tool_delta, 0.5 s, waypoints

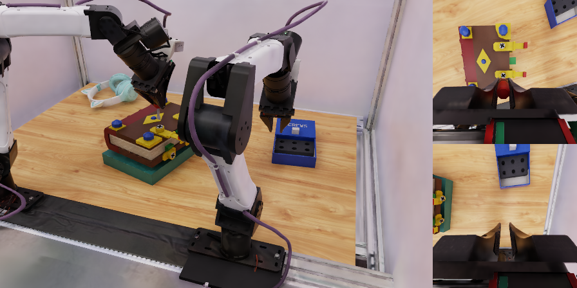R 146 438 811, 18 82 55, 95 -1 -31, 20. L -147 411 891, 36 78 52, 81 2 -59, 21. Camera 623, 0 52 86, 100 0 0

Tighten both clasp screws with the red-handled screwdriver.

R500500500500500500501 L503498500510501486479
